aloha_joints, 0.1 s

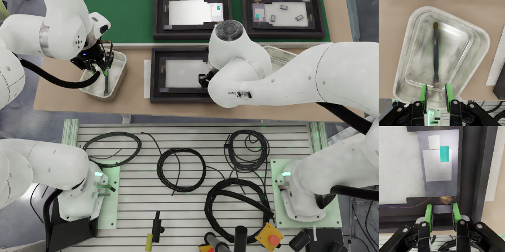R joints 23 -9 25 -148 5 140 45, 298 -90 36, 0 0 -100, -1 -100 0, 28. L joints -8 -26 -7 -154 -5 123 -13, 337 318 90, -11 0 -99, 4 -100 0, 27. Camera -144 10 973, 31 0 -95, 0 -100 0
[-0.137, -0.458, -0.121, -2.693, -0.093, 2.140, -0.225, 0.33, 0.399, -0.157, 0.432, -2.580, 0.092, 2.444, 0.787, 0.34]

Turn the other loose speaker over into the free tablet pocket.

[-0.137, -0.458, -0.121, -2.693, -0.093, 2.140, -0.225, 0.33, 0.399, -0.157, 0.432, -2.580, 0.092, 2.444, 0.787, 0.05]
